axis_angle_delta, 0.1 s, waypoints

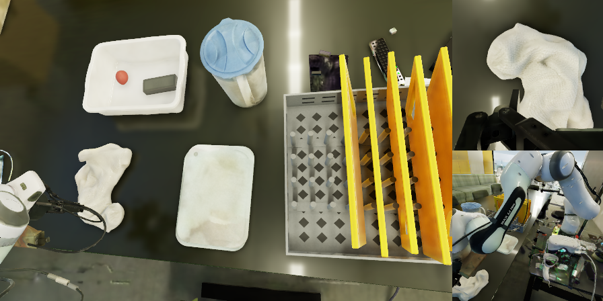R 476 477 135, 2 -3 -100, -3 100 -3, 88. Camera 453 -195 906, 25 24 -94, 6 -97 -24

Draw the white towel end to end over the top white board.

position: -0.1 0.8 0.2; rotation: 0.84 0.51 0.18 1.7; gripper: 8.7
